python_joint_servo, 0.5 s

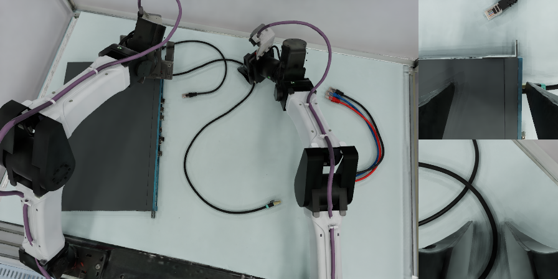R joints 14 161 133 -2 -37 -17, 643 -49 19, 53 75 -39, 81 -59 -2, 40. L joints -15 134 108 -29 -24 -13, 551 230 60, 61 25 -75, 18 -97 -18, 88. Camera 155 -39 752, 29 7 -95, 20 -98 -1
right.servo_j([0.243, 2.811, 2.330, -0.027, -0.646, -0.292])
right.gripper.move(0.040)
left.servo_j([-0.253, 2.330, 1.880, -0.512, -0.410, -0.226])
left.gripper.move(0.088)

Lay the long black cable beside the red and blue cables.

right.servo_j([0.237, 2.821, 2.333, -0.026, -0.650, -0.297])
left.servo_j([-0.239, 2.337, 1.844, -0.550, -0.439, -0.217])
